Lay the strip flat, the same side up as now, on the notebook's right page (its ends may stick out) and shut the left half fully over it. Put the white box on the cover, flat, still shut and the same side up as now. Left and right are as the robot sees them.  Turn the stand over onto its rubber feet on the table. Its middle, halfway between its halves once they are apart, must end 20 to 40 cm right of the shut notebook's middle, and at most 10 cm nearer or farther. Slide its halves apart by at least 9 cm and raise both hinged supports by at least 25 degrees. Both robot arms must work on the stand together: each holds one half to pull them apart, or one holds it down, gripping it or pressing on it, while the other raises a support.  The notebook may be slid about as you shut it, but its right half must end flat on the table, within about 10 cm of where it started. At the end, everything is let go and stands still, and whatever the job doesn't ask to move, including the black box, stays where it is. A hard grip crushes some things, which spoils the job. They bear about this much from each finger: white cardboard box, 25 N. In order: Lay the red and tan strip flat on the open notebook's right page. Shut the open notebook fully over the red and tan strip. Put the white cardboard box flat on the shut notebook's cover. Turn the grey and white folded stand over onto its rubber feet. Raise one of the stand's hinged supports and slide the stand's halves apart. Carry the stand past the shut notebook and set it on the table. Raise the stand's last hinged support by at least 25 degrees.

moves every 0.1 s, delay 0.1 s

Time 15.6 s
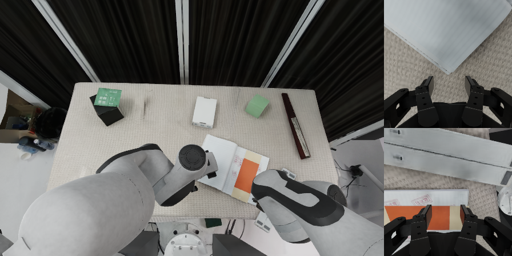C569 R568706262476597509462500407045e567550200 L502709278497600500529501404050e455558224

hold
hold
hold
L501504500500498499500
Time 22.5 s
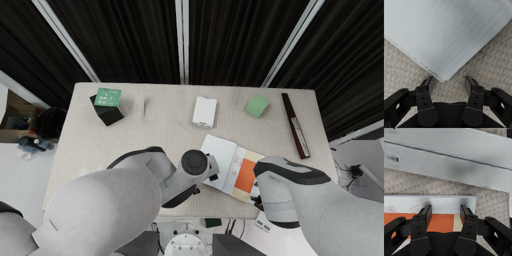C569 R569713264475596511463501407045e561553214 L505714276498600500532501405050e458560228

R505504494 L512470494496502490500
R505504495 L512464493496502488500
R504504495 L513458490496502487500
R503504495 L512456487496502486500
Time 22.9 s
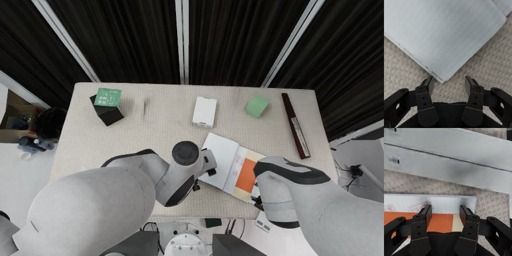C569 R569713264476596511463502407045e561554214 L506710278508600496534493406050e454559226

R502504494 L515454484495500486500
R502504494 L517455481494498485500
R502504494 L523457479493493487500
R502504494 L527460478492489490500
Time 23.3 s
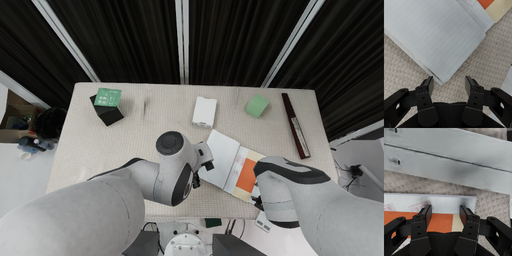C569 R569713264476596511463502407045e560554214 L509699277522597491536483408050e451555219

R502504494 L530466478491485493500
R502504494 L530472478491483496500
R502504494 L525480481492486497500
R502504494 L521484484494487499500
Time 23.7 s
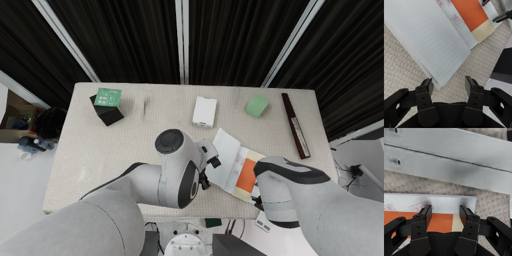C569 R569713264476596511463502407045e560554214 L517691274529595489548476416050e451553212

R502504494 L517486486494488499500
R502504494 L515487487495488500500
R502504494 L514487487496490500500
R502504494 L510489488497493500500
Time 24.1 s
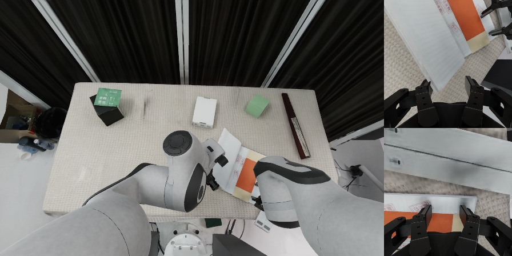C569 R569713264476596511463502407045e560554214 L522689273530595489559472424050e451553211

R502504494 L508490489497495501500
R502504494 L507490490498495501500
R502504494 L507490491498495502500
R502504494 L507490491498495503500
